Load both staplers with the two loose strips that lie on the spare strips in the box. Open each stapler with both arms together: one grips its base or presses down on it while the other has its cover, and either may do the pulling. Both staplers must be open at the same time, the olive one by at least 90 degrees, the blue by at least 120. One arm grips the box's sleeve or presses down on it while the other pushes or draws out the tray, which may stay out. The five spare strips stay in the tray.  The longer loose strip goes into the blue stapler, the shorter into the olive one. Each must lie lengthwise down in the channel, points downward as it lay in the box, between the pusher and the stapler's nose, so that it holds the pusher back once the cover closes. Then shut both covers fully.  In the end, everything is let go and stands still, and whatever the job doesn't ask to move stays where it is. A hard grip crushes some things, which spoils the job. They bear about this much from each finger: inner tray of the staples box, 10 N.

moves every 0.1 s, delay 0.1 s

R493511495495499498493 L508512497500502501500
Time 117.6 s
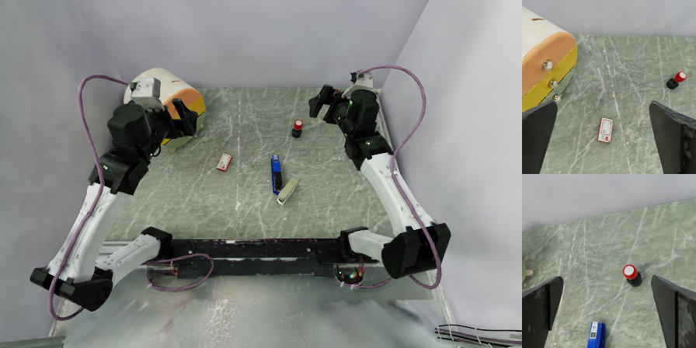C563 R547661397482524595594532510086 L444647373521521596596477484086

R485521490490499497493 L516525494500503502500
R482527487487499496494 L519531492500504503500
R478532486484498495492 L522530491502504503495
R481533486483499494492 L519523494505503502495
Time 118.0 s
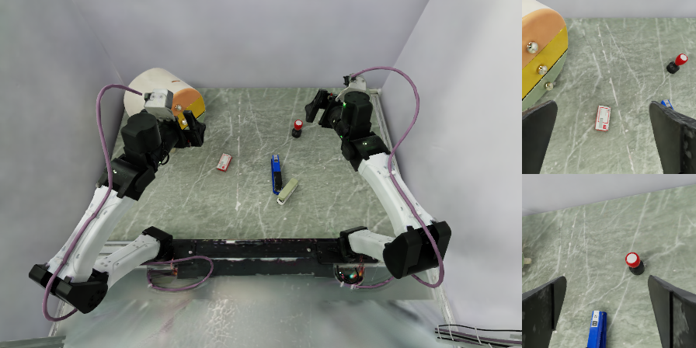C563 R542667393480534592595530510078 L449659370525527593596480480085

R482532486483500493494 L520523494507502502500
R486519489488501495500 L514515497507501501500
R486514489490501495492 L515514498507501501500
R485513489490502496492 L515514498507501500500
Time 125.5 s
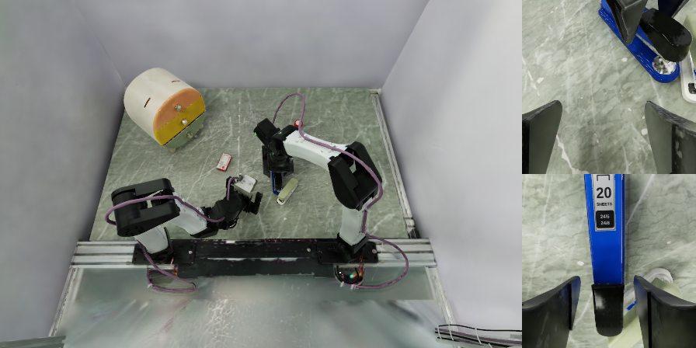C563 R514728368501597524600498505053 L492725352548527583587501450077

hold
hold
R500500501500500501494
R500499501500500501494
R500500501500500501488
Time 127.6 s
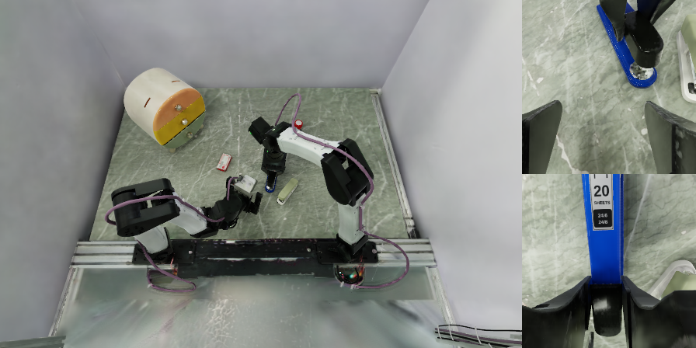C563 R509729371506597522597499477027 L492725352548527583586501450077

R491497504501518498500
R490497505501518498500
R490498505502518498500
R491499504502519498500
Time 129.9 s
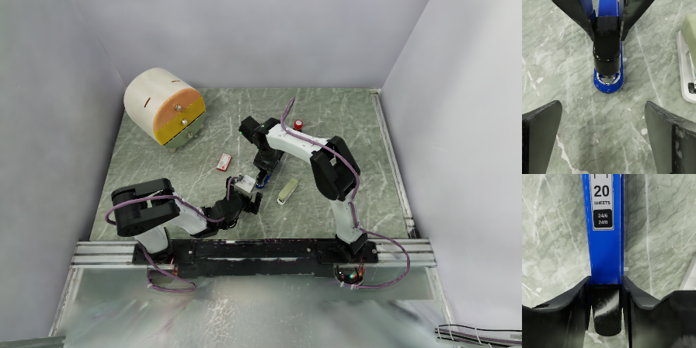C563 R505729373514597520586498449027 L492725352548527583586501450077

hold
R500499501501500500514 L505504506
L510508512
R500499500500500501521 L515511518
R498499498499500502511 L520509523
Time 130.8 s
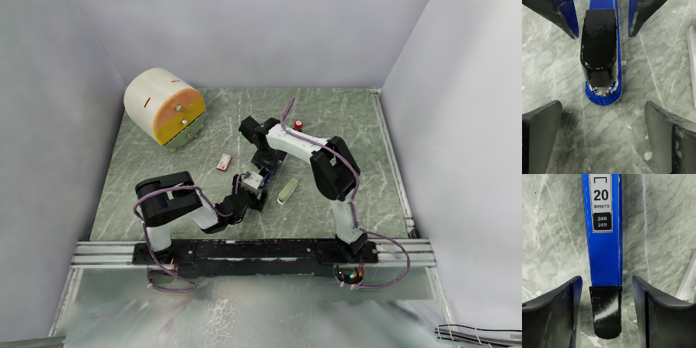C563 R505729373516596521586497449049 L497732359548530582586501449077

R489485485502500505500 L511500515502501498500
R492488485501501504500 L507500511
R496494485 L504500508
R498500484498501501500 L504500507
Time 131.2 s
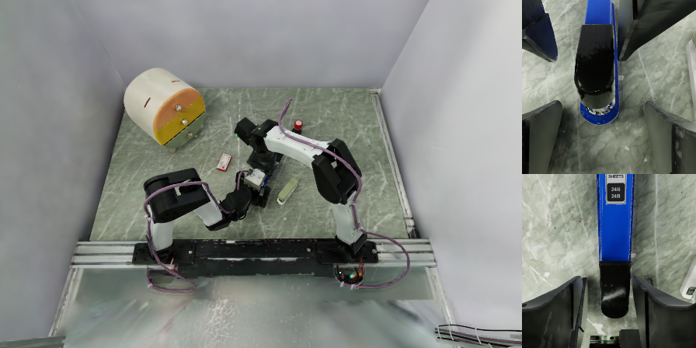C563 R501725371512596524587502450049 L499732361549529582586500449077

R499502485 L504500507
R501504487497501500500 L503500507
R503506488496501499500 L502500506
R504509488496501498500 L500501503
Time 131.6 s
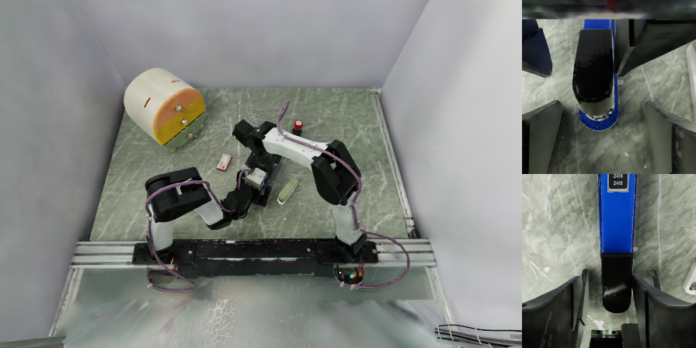C563 R500725369512596524587502450049 L500732362549528582586500449077

R504510488496501498500
R504510488496501498500
R504510488495501498500
R505510489495500498500
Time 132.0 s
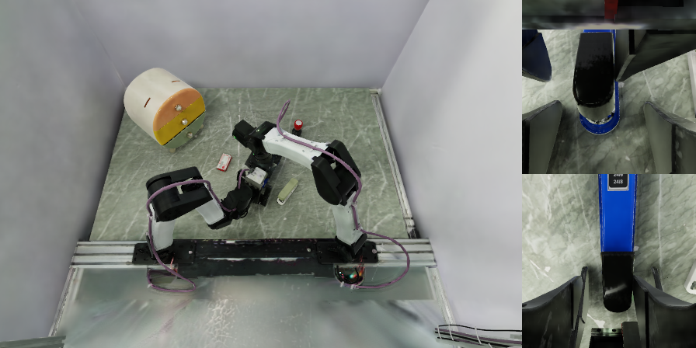C563 R500725369512596524586502450049 L500732362549528583586500449077

R505510489495500498500
R505510489496500498500
R505509489496500498500
R503507491496500499500
R500503495
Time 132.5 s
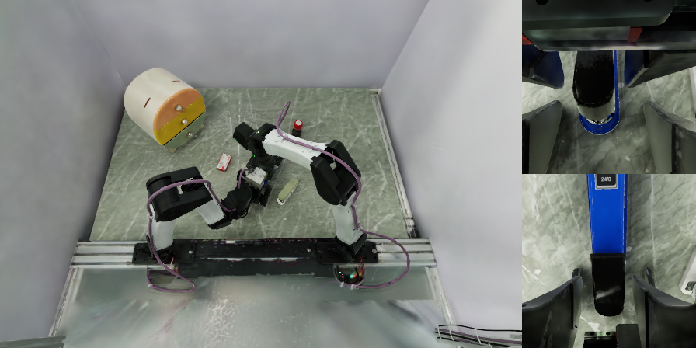C563 R501727367514596522586499449049 L500732362549528583586500449077

R498501498
hold
hold
hold
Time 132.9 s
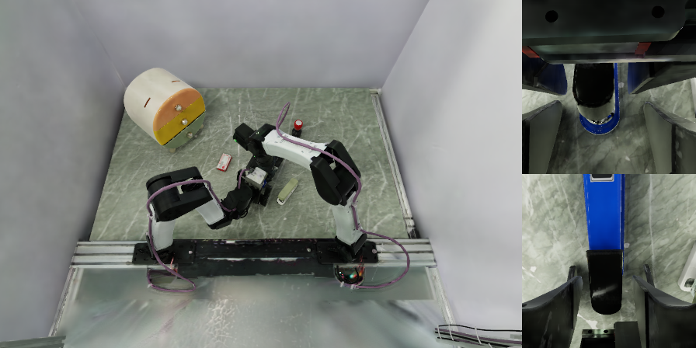C563 R501728366514597520586498450049 L500732362549528583586500449077

hold
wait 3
R500498501
R500499501501500500494 L500501500500500500494
R499499501501500500494 L500501500500500500494
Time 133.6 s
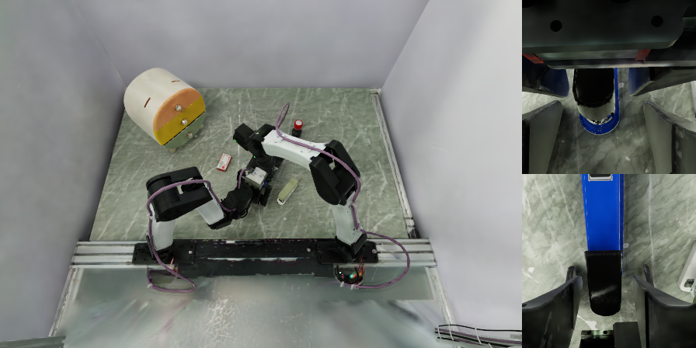C563 R501728366514597520586498450049 L500732362549528582586500449076

R500499501501500500488 L500500500500499500488
R500499501501500500488 L499501500500499500488
R500499501501500500488 L499500500500499500488
R500499501501500500488 L499500500500499500488
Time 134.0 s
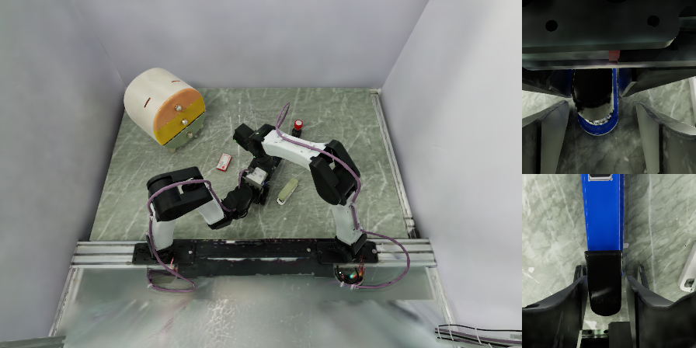C563 R501728366514597520586498449035 L501732362550528582586500448062

R500499501501500500488 L499500500500499501488
R500499501501500500488 L499500500500499501488
R500499501501500500488 L499500500500499501488
R500499501501500500494 L499500500500499500488
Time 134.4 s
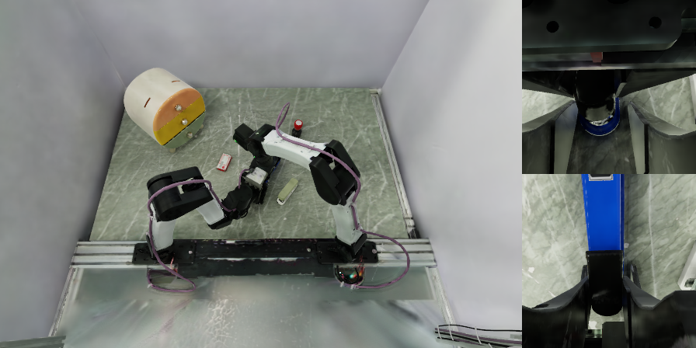C563 R501728366514597520586498449027 L500732363549528583586500449044

R500499501501500500494 L499500499500500500488
R500499501501500500494 L500500499500500500488
R500499501501500500504 L500500499500501500488
L500500499500501500494
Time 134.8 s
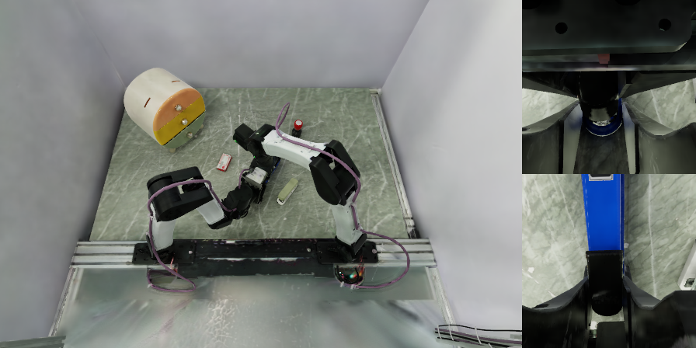C563 R501728366514597520586498449027 L500732363548528583586500450037

L500500499500501500494
R501491504 L501500499500501500494
R502483506 L501501499500501500504
R506473512502500499500 L500501499
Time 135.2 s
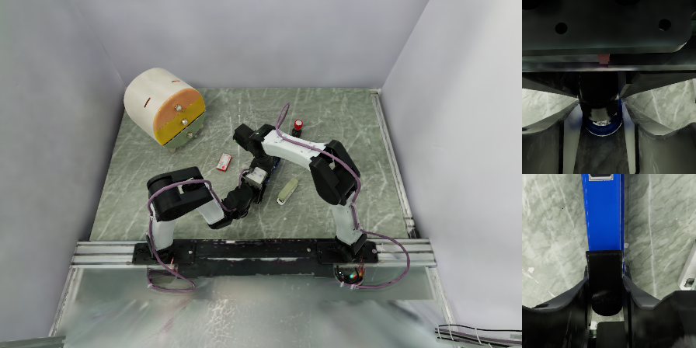C563 R501728366514597520586498449027 L500732363548528583586501450037

R509464518
R513459525503500499500
R516458529504500499500
R520461534504500499500
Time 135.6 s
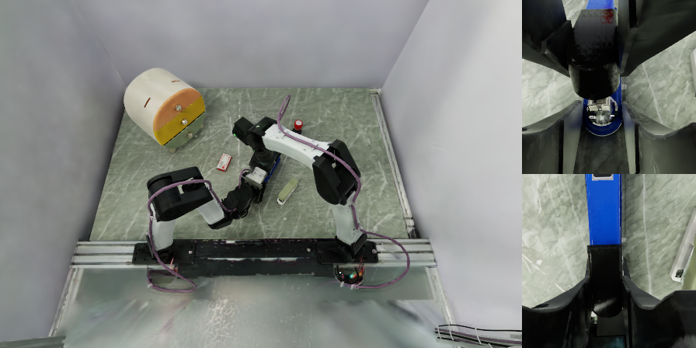C563 R502719368515597520587496450028 L500732363548527584587501450037

R522464539505501499500
R525469543506501498500
R526474545506501497500
R526481546507501496500
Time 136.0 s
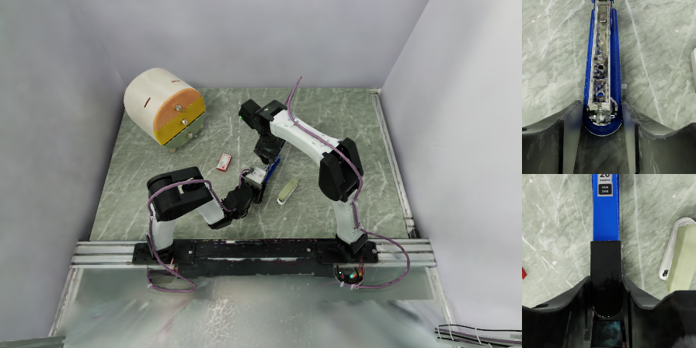C563 R507710375515597522587498451028 L500732363548527583587501450037

R527484548508501495500
R529488551510501494500
R531490554511501493500
R532496556510501494500
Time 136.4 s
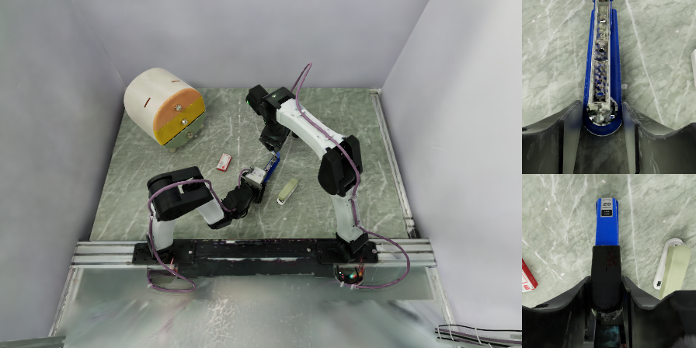C563 R512705385516596525587498451028 L500732363548527583587501450037

R533501557509501494500
R532508556507501495500
R531515555505502496500
R529523552503502497500
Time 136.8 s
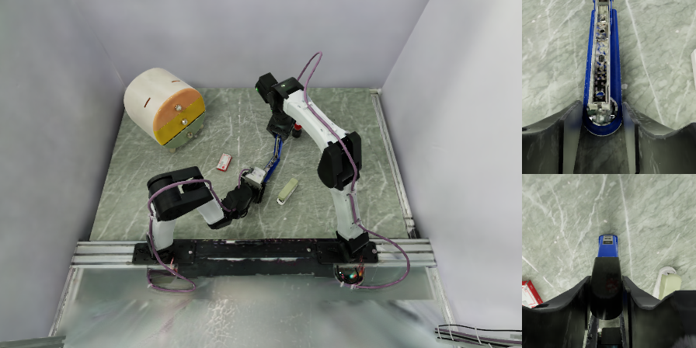C563 R519704397518594529587498451028 L500732363548527583587501450037

R527528548502502499500
R521526537
R515527528500500500500
R511526521
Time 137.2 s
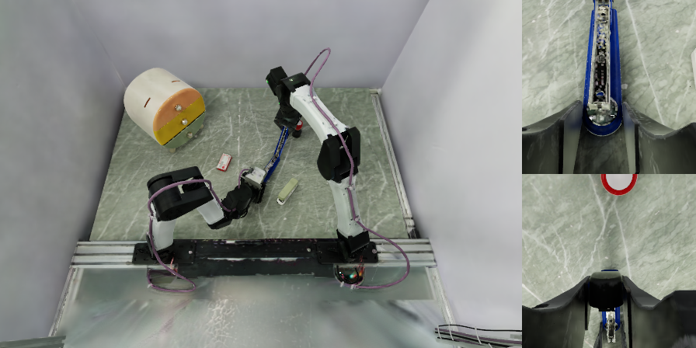C563 R525709407519593530586499449027 L500732363548527583587501450037

R509527518497499500500
R509528516497500501500
R507525513497500501500
R505523510497499501500
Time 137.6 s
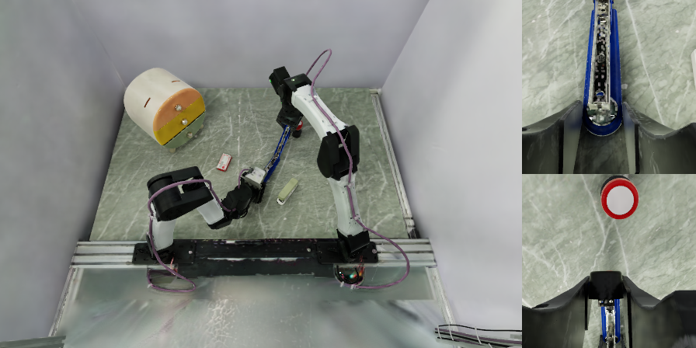C563 R527713410519593530586499449027 L500732363548527583587500450037

R504522508497499501500
R504524508497499501500
R504525509496499501500
R504527509496500501500
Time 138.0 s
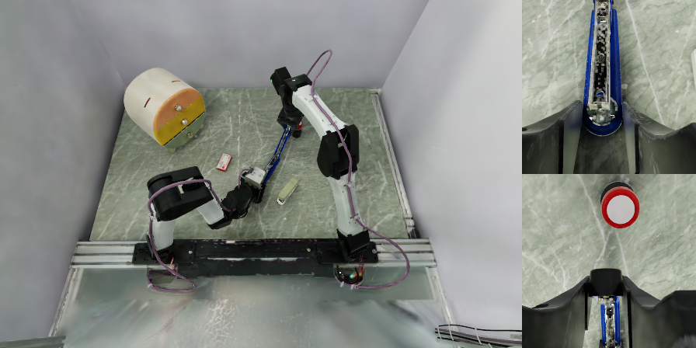C563 R527714411519593530586498449027 L500732363548527583587500450037

R504525507496500501500
R502521505496500502500
R502517502497499502500
R502515502497499502500
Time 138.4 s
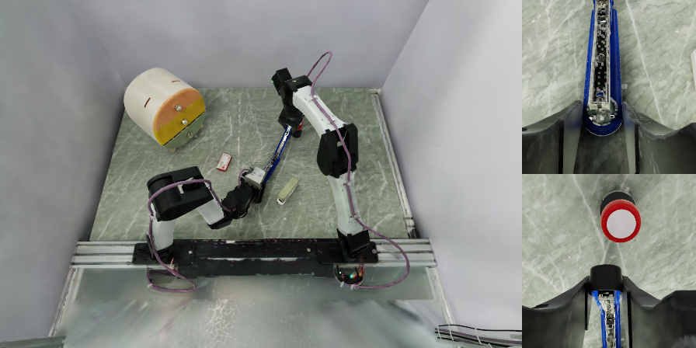C563 R528717413520593530586498449027 L500732363548527583587500450037

R501515501497499502500
R501514500496500502500
R500513500496499502500
R499512499497499502500
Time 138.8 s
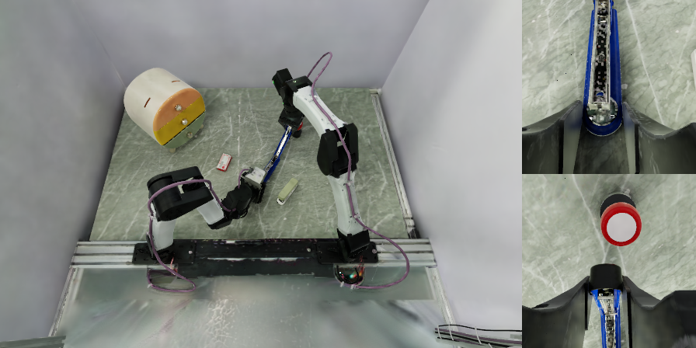C563 R529718413519594529586498449027 L500732363548527583587500450037

R498509498497499501500
R498505497
R499502496
R498500496
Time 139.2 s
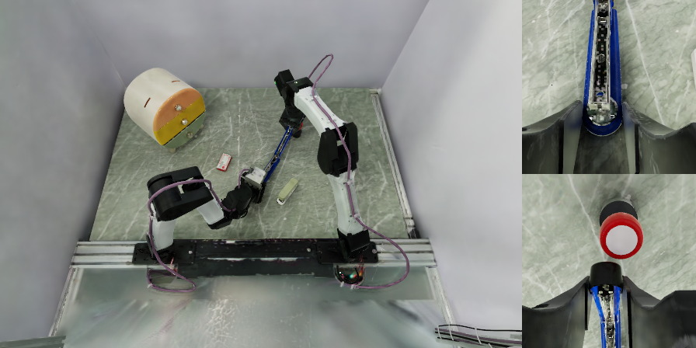C563 R530721415518594528586499449027 L500732363548527583586501450037

R498499496
R498498496
R498498496
R499498496
R499498496
R499498496
R499498497
R499498496
R499498496
R499498497
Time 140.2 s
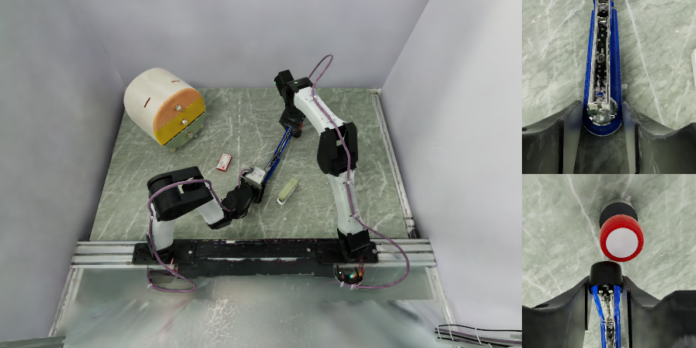C563 R530721415518594528586498449027 L500732363548527583587501450037

R499498497
R499498497
R499498497
R499499497
R499499497499500500523 L500500500500500500536
R499499497499500500523 L500500500500500500536
R499499500501500500519 L500500500500500500529
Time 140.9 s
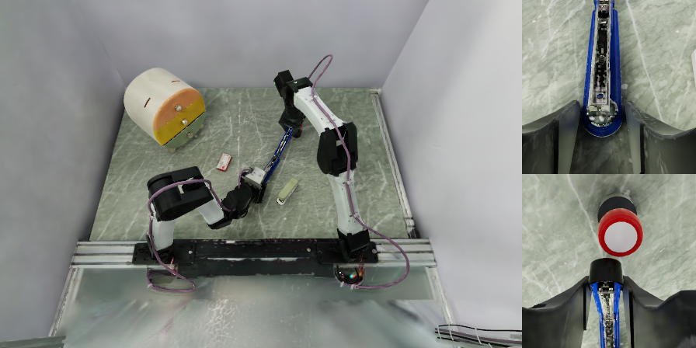C563 R528721410518596522587495451048 L499732363548527584587501450070

R503497514506502501500
R507497521508503501500
R506497520508503501500
R505497519508502501500
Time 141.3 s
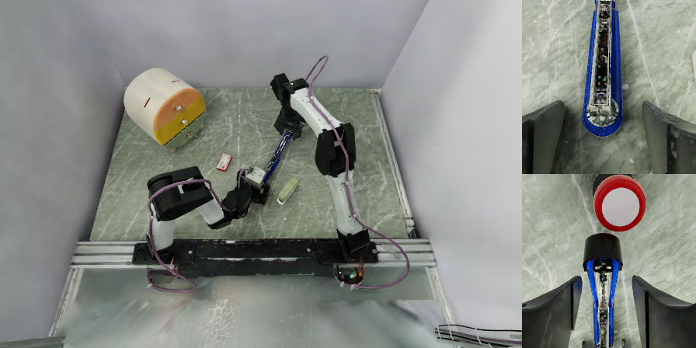C563 R527721409518596522587495452049 L499732363548527584587501450072

R505490516508502501500 L497495494
R504484512508502501500 L494491488
R502475506508501501500 L490483482
R500466503509500502500 L487475478
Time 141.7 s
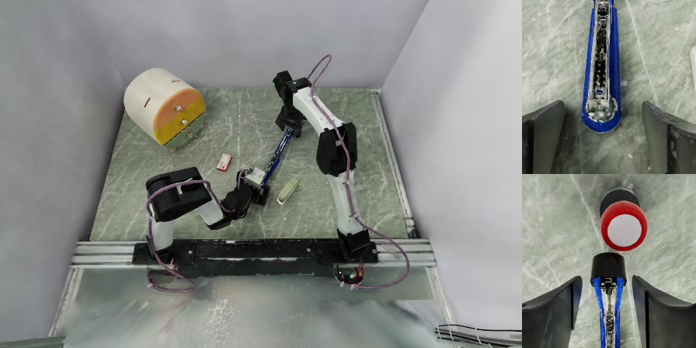C563 R528721413517595526586498450049 L499732360549529582586501448072

R500454502510500503500 L484467479
R500445501511500504500 L483459482502497496500
R500440493508500504500 L480458479503496495500
R499440485505501505500 L477463476503496495500
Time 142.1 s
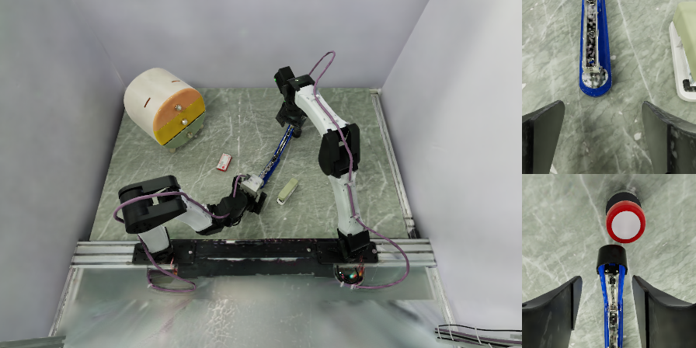C563 R528713414515594532586504450049 L495725351552531579583503444072

R499448482502501504500 L478473480502495496500
R497463467499501504500 L493487481502495497493
R495477455498500505500 L507495481502495496493
R493487445496500506500 L519500477502496496495
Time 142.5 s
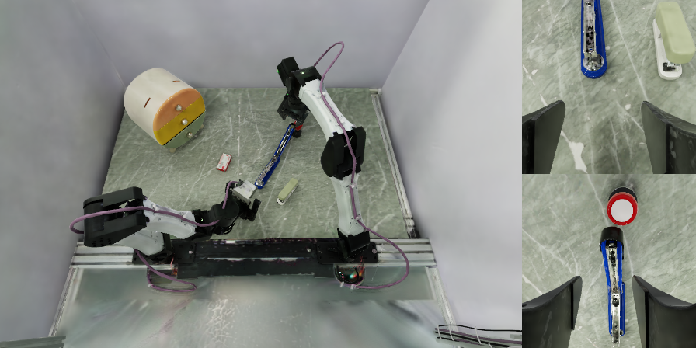C563 R529704409514594532585505447049 L492722342554532578581504442066

R488490444498499507500 L530497483502496494500
R481490451501499509500 L539488493503494491500
R480495452501499509500 L547483499503493488500
R481497453500499509505 L541481503503493488500
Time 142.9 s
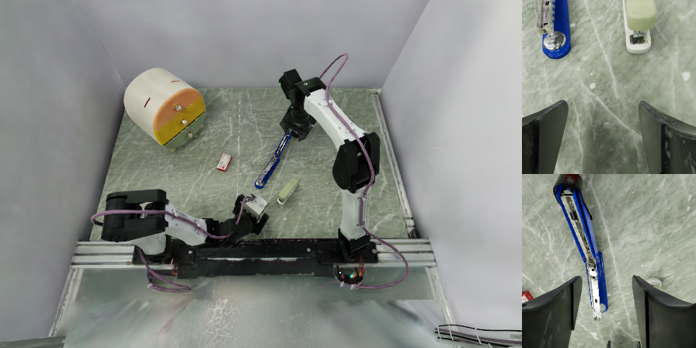C563 R529704392512596527584505446049 L501727334555536575578508439066

R482498453500500509505 L533480506503494488500
R482498453499500509500 L526478509503494488500
R483498451499500509500 L519478510503494488500
R484499450498500509500 L515477510503494488500
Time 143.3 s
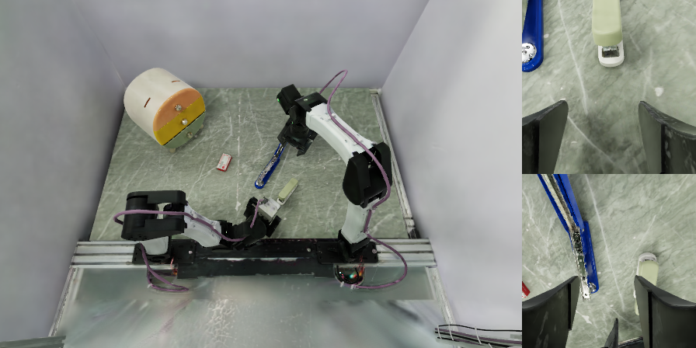C563 R526706379507596525583508445054 L508728333555535575578508438066

R485500449498500508500 L510477509503494488500
R485501448498500508500 L509476509503494488500
R485502450497500508500 L509476509503494488500
R487503453497500508500 L509476509503494488500
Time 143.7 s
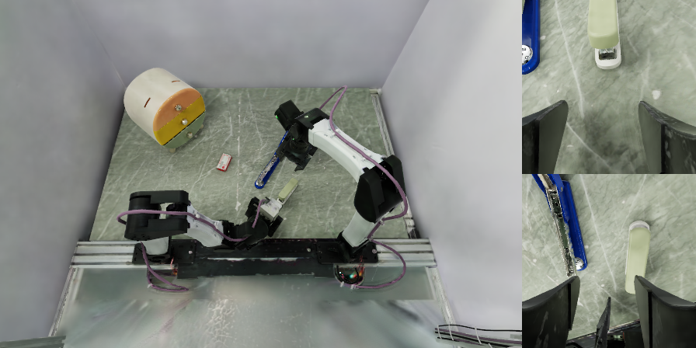C563 R524707364503597523583511445054 L508728333555535576579508439066

R489502463497500507500 L509478508503495489500
R491508473498500506500 L508482506502496490500
R492512480498500505500 L505488504501498493500
R493516483498500504500 L503494502500499496500
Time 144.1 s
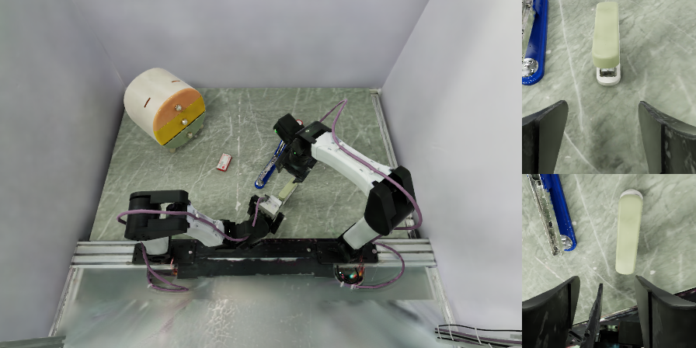C563 R522709356500598522581513443054 L511723335555528579582502443066

R492514485498499504500 L501498500
R492510488498499505500
R492507489499498505500
R493506489499498505500
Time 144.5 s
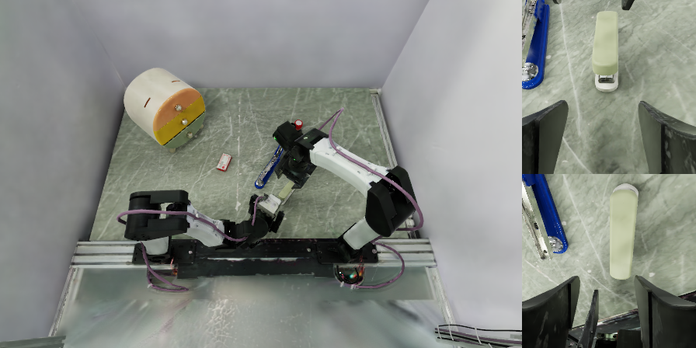C563 R522714354499598520580513442054 L511722335555527579582501443066

R494506488499498504500
R494506488499498504500
R494504488499498503500
R494502489499497503500
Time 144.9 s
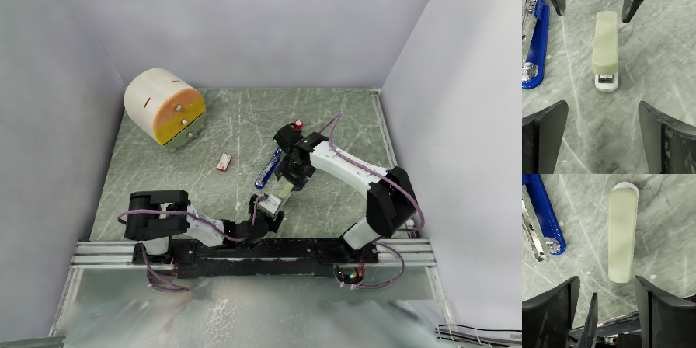C563 R522716353498598520580514441054 L511722335555527579582501443066

R495500490499497503500
R495499491499497503500
R496499490499497502500
R496498490499497502500
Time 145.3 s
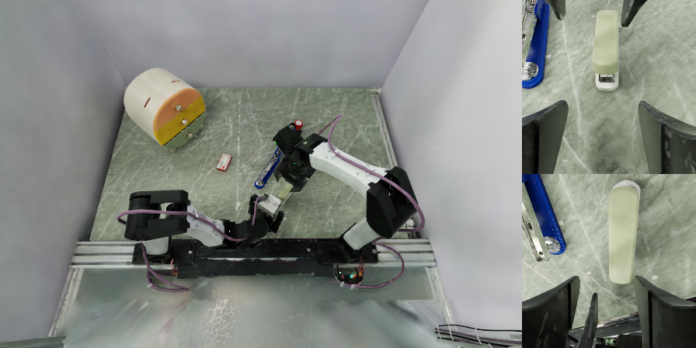C563 R521717353497598520580515441054 L511723335555527579582501443066

R497499490499498502500
R497499491499498502500
R499499494
R499500498
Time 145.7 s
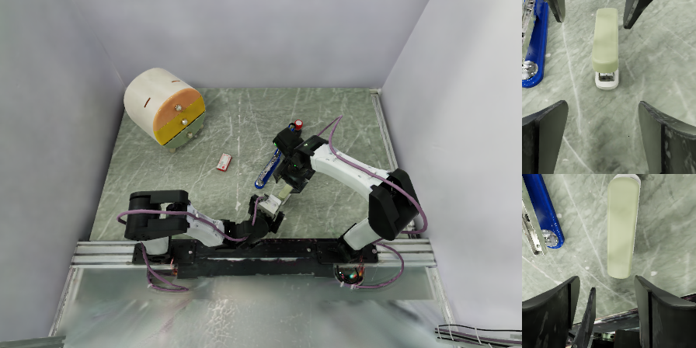C563 R520716351495598520580516443054 L511723335555528579582502443066

hold
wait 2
R501507500497500498500 L505504506
R502513501495501496500 L510511513
R502518501493501494500 L514516518500501500500
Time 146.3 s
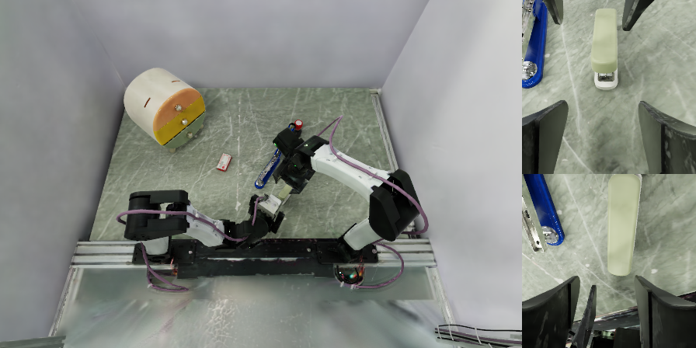C563 R520716351494598519581516443054 L512723335556527578582500442066

R503521501493501493500 L515520521
R502517501494501494500 L511517516
R502513502495501495500 L511512512
R502512502496501496500 L511509511
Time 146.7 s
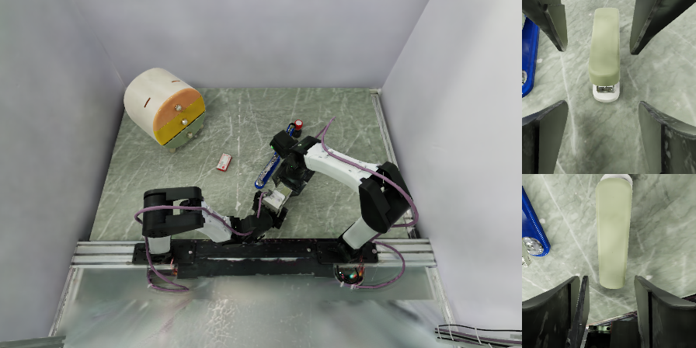C563 R521722350499599513581508442054 L515728340555529578582500443066

R502512502496501496500 L509510511
R502510502496501496500 L507510511
R502510502496501496500 L505510510
R502510502496501496500 L506509509
